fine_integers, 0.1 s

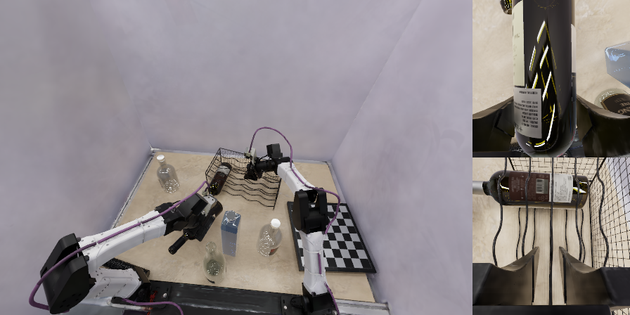R 519 -54 123, 21 83 -52, 97 -23 2, 31. L 225 144 106, 43 -15 -89, -47 -88 -8, 74. Camera -94 -27 873, 70 3 -72, 8 -100 3
51898,-5428,12273,-18129,-14492,-10343,3056,22476,14418,10568,29254,-7537,7212,7389

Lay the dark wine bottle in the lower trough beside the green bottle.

52813,-4687,11250,-18332,-14550,-10483,2614,22504,14390,10562,29253,-7536,7211,3304
